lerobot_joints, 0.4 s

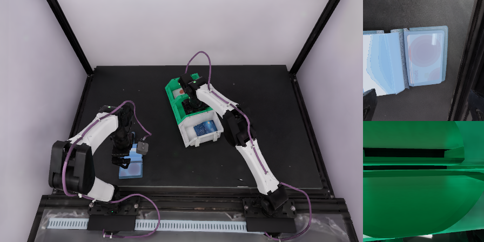R joints 34 149 133 -64 10 13, 466 -28 25, 25 -6 -97, 33 -93 14, 71. L joints -9 85 55 -73 2 77, 180 265 91, -23 -1 -97, -97 -5 23, 86. Camera -170 11 970, 51 3 -86, 2 -100 -2
{"right_j1.pos": 34.1, "right_j2.pos": 148.9, "right_j3.pos": 133.0, "right_j4.pos": -63.7, "right_j5.pos": 10.3, "right_j6.pos": 12.6, "right_grip.pos": 82, "left_j1.pos": -9.3, "left_j2.pos": 85.0, "left_j3.pos": 54.7, "left_j4.pos": -72.8, "left_j5.pos": 2.3, "left_j6.pos": 77.2, "left_grip.pos": 99}

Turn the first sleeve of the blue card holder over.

{"right_j1.pos": 34.1, "right_j2.pos": 148.9, "right_j3.pos": 133.0, "right_j4.pos": -63.7, "right_j5.pos": 10.3, "right_j6.pos": 12.6, "right_grip.pos": 82, "left_j1.pos": -7.8, "left_j2.pos": 84.9, "left_j3.pos": 60.8, "left_j4.pos": -74.6, "left_j5.pos": 1.2, "left_j6.pos": 78.8, "left_grip.pos": 100}
